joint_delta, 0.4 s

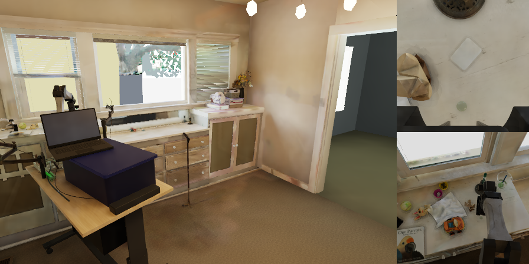R joints -37 108 80 -50 0 0, 286 -213 61, 18 -13 -98, -60 -80 0, 38. Camera -2247 705 617, 64 -72 -27, -75 -67 0

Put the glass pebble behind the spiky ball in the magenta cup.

R502508478532500502499
